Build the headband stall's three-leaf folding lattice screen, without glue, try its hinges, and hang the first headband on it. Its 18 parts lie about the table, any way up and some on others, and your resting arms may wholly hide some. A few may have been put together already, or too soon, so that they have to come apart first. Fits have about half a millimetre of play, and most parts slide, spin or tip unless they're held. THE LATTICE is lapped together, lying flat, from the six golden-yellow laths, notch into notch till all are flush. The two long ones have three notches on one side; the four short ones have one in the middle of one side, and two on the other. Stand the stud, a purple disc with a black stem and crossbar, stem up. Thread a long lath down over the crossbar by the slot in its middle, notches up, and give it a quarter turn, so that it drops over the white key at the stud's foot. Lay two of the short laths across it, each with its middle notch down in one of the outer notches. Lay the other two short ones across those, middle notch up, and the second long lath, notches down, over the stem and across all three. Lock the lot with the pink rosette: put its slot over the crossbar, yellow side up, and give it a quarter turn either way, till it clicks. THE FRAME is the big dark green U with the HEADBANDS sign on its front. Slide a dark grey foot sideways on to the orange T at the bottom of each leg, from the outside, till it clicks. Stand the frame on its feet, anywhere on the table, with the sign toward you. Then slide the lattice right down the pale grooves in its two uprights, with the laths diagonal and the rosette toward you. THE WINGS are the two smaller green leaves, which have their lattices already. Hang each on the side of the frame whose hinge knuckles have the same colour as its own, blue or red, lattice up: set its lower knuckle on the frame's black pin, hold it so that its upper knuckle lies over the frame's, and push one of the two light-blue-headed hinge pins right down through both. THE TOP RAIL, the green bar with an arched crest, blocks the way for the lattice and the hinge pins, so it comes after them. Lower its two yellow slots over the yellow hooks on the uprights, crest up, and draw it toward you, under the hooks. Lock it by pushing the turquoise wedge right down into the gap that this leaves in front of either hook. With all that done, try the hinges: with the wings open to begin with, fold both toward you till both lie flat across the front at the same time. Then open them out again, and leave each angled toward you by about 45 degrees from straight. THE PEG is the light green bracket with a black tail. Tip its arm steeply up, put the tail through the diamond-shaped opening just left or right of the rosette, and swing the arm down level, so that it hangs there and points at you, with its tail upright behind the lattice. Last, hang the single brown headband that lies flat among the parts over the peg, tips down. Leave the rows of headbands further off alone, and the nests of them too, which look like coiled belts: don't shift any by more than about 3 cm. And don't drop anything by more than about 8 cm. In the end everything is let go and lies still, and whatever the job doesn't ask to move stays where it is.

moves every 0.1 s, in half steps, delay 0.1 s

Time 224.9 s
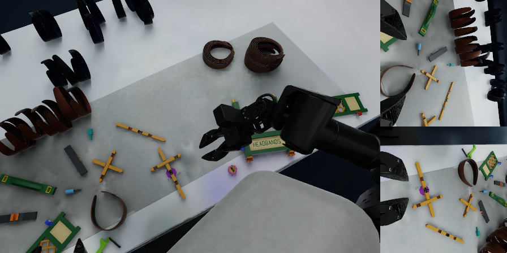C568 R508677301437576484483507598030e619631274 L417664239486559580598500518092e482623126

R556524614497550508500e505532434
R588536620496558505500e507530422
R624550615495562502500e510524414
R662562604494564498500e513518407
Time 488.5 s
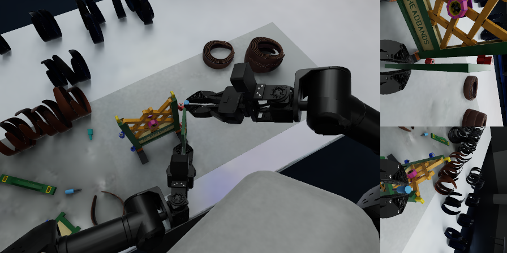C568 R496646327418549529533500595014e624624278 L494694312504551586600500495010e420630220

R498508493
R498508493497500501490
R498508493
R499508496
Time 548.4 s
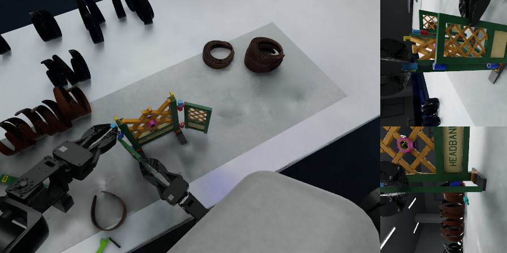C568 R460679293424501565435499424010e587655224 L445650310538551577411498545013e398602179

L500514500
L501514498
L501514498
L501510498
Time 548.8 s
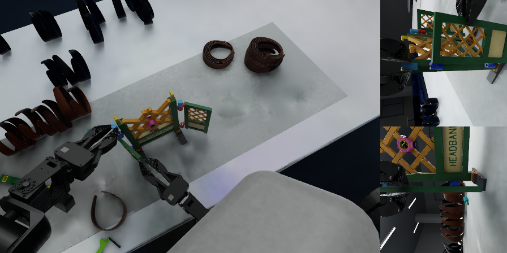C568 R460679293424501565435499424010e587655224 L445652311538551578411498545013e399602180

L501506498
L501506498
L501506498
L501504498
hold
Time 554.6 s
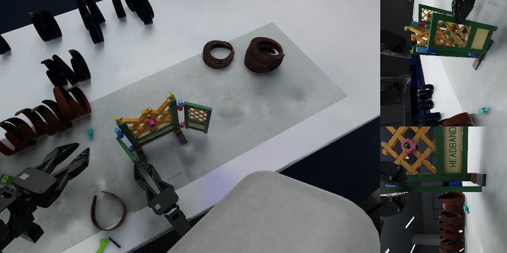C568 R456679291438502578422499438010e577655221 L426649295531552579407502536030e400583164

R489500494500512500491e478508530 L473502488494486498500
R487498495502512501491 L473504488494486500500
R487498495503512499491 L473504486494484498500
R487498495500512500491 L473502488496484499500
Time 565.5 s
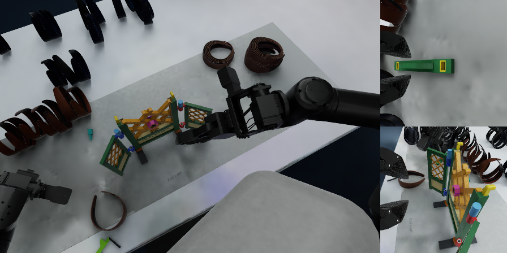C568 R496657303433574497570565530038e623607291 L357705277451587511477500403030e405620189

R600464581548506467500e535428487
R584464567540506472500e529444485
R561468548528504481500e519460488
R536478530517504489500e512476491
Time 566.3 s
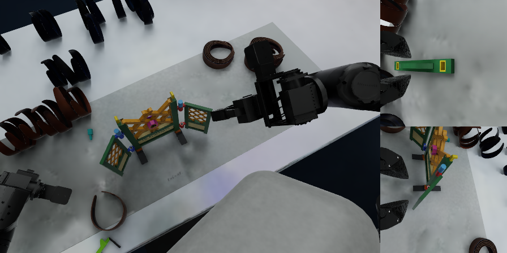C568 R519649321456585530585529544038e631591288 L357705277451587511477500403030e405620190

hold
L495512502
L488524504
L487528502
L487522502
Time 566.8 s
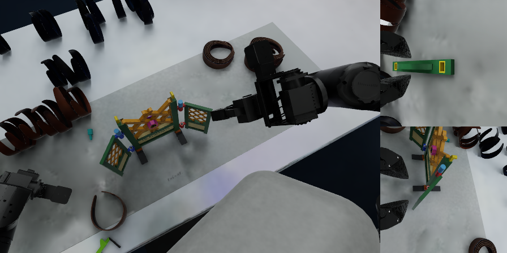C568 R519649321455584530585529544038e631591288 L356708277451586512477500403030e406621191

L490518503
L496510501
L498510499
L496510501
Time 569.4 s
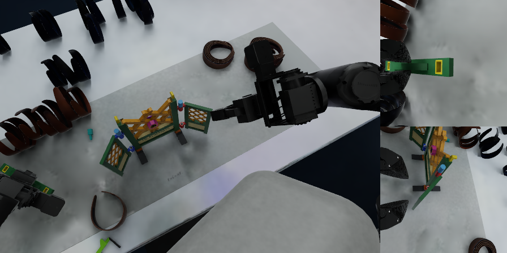C568 R519649321456584530585529544038e631591288 L362696279456587523454500411012e402612184

L533432510501538503490
L536434511500538500490
L536432511502538501490
L538434512502538501490
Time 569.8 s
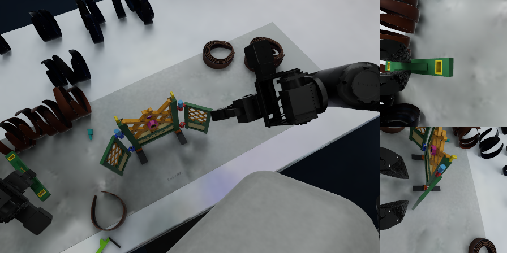C568 R519649321456584530585529544038e631591288 L370684280464587534431500428012e399603179

L539436510501538503490
L541436515502538501490
L543438516502538501490
L543440516504536501490
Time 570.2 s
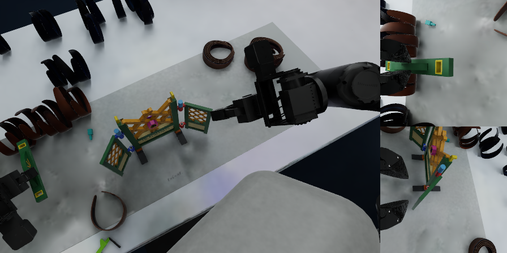C568 R519649321456584530585529544038e631591288 L379672282476587542414500450012e398597176

L546440515502536501490
L550442516501538503490e498498512
L552442521504538501490
L556446521503538499490
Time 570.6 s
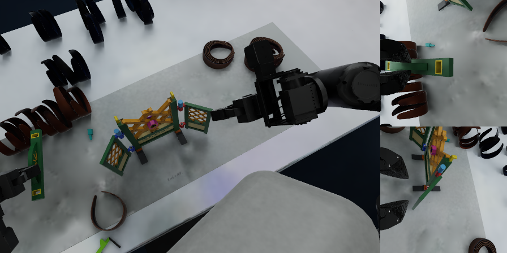C568 R519649321456584530585529544038e631591288 L389662284488587548403500475012e397595178

L555448518502538501490
L558446523504538501490
L560448522504538501490
L563452521502540501490
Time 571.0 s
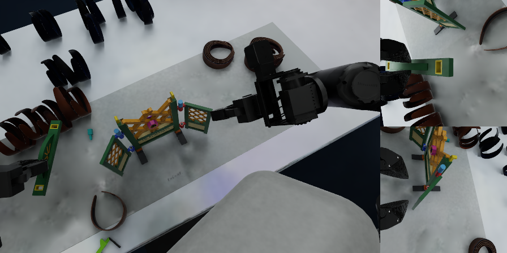C568 R519649321456584530585529544038e631591288 L400653287501587549400500502012e397595182

L565454521502540501490
L566456524503538499490
L569460521502538501490e496476528
L543476511502522501490e496472511
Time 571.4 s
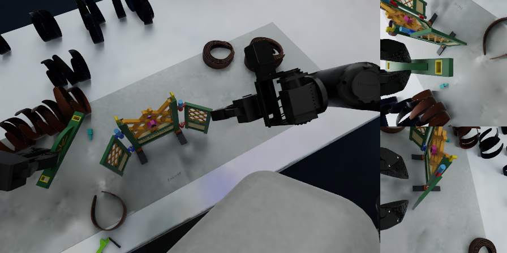C568 R519649321456584530585529544038e631591288 L413644291516587547405501530012e396594189

L538480512501524503490
L550478514499532502490
L571474522500540500490
L571476522500540500490
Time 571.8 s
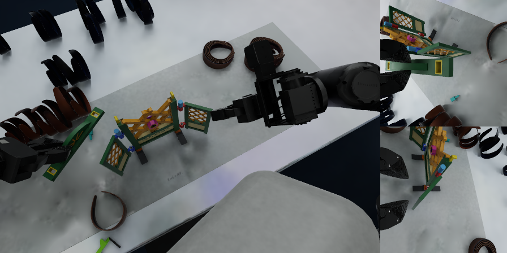C568 R519649321456584530585529544038e631591288 L423639294525587543413501549012e396590194

L568482523500540500490
L570486525502540501490e505476540
L567492527499538502490e505478544
L563494527499538502490
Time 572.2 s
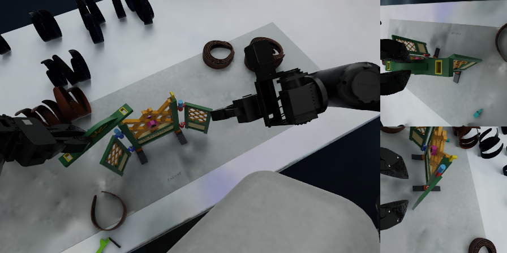C568 R519649321456584530585529544038e631591288 L437636298537586535430500572012e397587202

L565500532500538500490
L564506534500538500490
L539506521500522500490
L537506522500508500490
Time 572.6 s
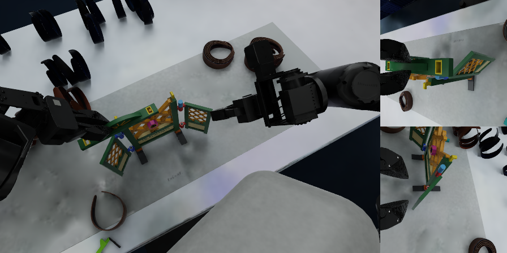C568 R519649321456584530585529544038e631591288 L450636304544586525451500587012e399585213

L545506529
L553508530500504500490
L532504518
L524504515
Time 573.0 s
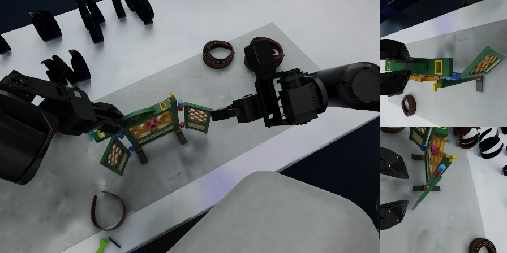C568 R519649321456584530585529544038e631591288 L458637309545586523454500589012e402586220

L524506517
L526506516
L520504514
L517502511
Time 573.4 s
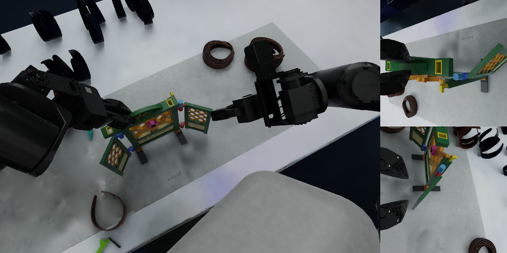C568 R519649321456584530585529544038e631591288 L462638312544586523454500589012e404587224

L514502509
L510502508
L510502508
L511502506
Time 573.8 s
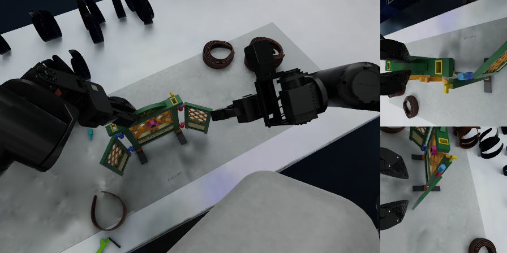C568 R519649321456584530585529544038e631591288 L464638314545586523454500589012e405587227

L511502506
L509500505
L505500504
hold
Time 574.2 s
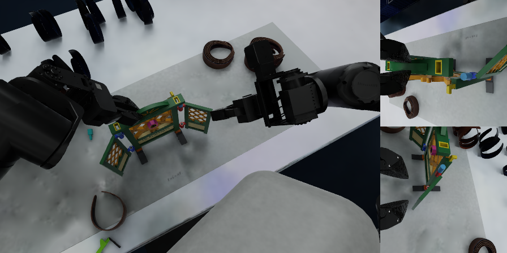C568 R519649321456584530585529544038e631591288 L466639315545586523454500589012e406587228

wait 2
L495502513
L490504526
L491504518
L492502516
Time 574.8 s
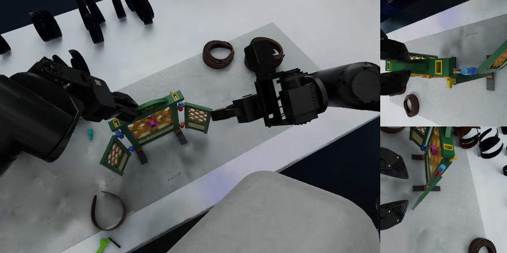C568 R519649321456584530585529544038e631591288 L465639318545586523454500589012e407587230

L491502520
L491502520
L496500511
L497502509
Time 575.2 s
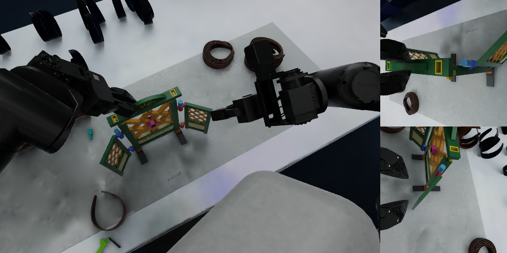C568 R519649321456584530585529544038e631591288 L463640321545586523454500589012e408587231

L497504509
L495506509
L495506507
L495506507
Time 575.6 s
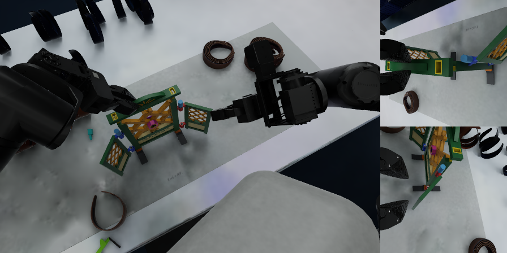C568 R519649321456584530585529544038e631591288 L463641323545586524454500589012e409587232

L497506508
L498504506
hold
hold
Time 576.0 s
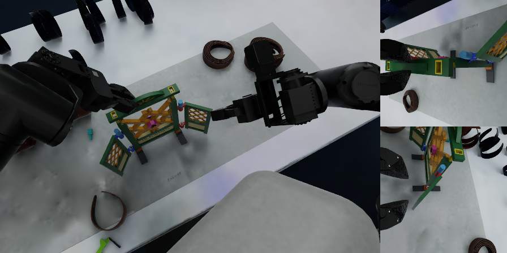C568 R519649321456584530585529544038e631591288 L462641325545586524454500589012e409587233

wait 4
L501504498
L499508497
L499512497
L499512497
L499510497
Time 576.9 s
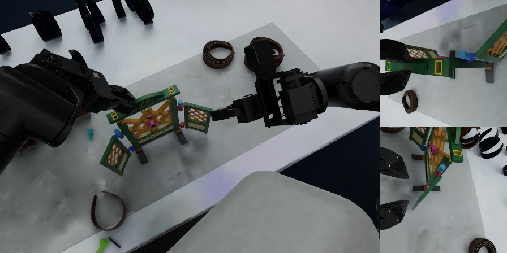C568 R519649321456584530585529544038e631591288 L462643324545586523454500589012e409588233

L498510499
L498512499
L500510500
L500506500
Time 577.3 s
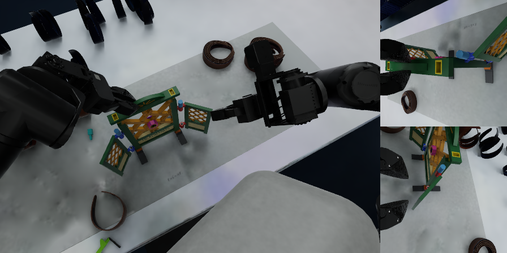C568 R519649321456584530585529544038e631591288 L462644324545586523454500589012e409589232

L498502499
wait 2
L500506500
L500510500
L500510500
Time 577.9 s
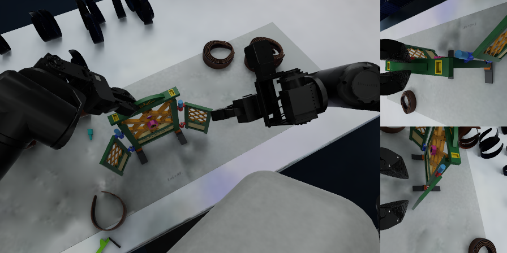C568 R519649321456584530585529544038e631591288 L462645324545586523454500589012e409589232

L498510499
L498510499
L501512498
L500508500
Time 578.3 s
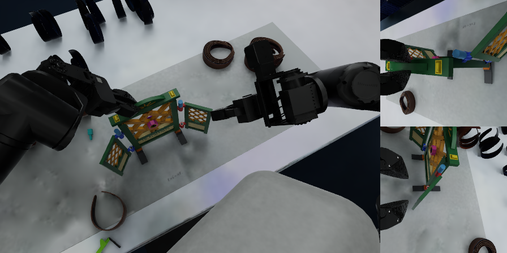C568 R519649321456584530585529544038e631591288 L462647324545586523454500589012e409590232

hold
hold
hold
L498500499500500500514
L498500499500500500510
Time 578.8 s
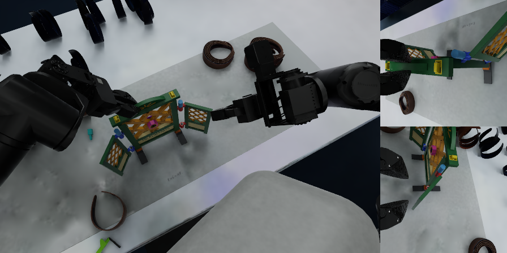C568 R519649321456584530585529544038e631591288 L462648324545586523454500589012e409591232

L500500500500500500508
hold
hold
hold
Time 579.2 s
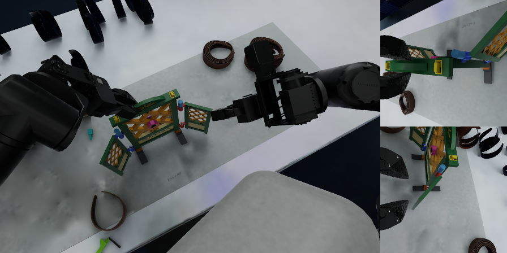C568 R519649321456584530585529544038e631591288 L462648324545586524454500589020e409591233

hold
L514500507
L527500514
L531498514
L526498511
L514498507
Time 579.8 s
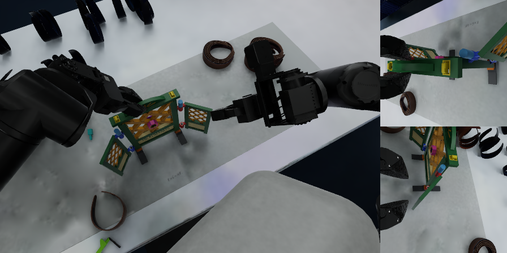C568 R519649321456584530585529544038e631591288 L466648326544586523454500589021e411591235

L509498499
L505498491
L509498488
L506498489
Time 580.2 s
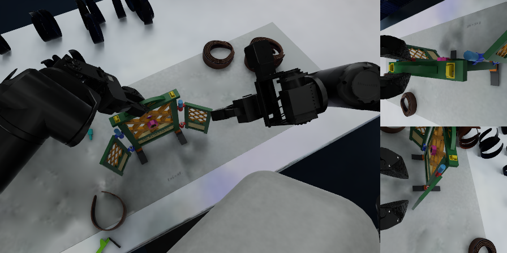C568 R519649321456584530585529544038e631591288 L468648326545586523454500589021e412591236

L505498493
L505498491
L506500489
L505500491
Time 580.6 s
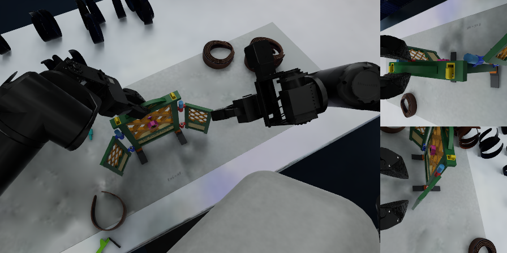C568 R519649321456584530585529544038e631591288 L469648324544586524454500589021e411591235

L504498495
hold
hold
hold
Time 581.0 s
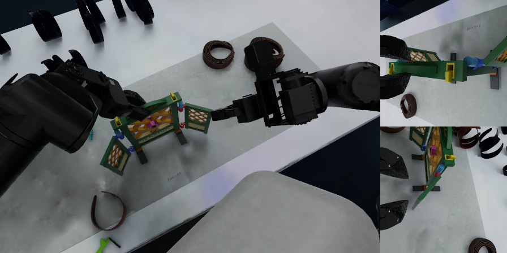C568 R519649321456584530585529544038e631591288 L469648323544586523454500589021e411591234

L497498508
L495500515
L476466502
L463430484
L469444493
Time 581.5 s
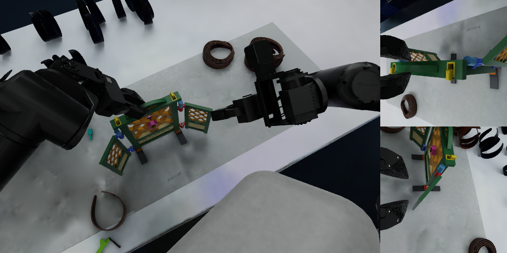C568 R519649321456584530585529544038e631591288 L466645323545586522454501589021e410590234

L489478502
hold
hold
hold
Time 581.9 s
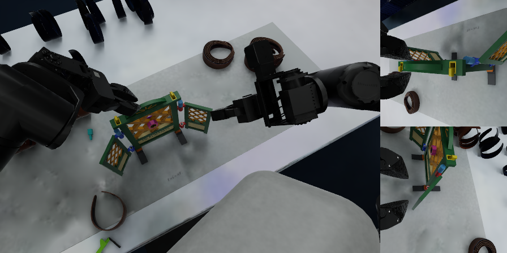C568 R519649321456584530585529544038e631591288 L464640323545586524454500589021e409587232

hold
L485496495492486497513
L470494489487470495513
L461488490487464495510
L464490489485464495500
